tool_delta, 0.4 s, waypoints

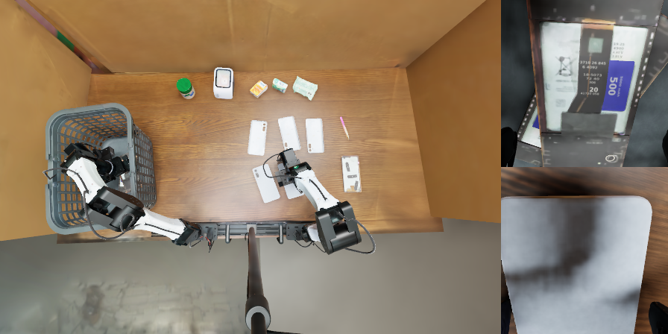R 179 1001 107, 8 99 7, 96 -10 28, 90. L -558 935 116, 2 100 -2, 88 -1 47, 95. Camera 1019, 0 99 15, 100 0 0

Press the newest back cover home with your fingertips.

R507501486501507501499 L500500500500500500501
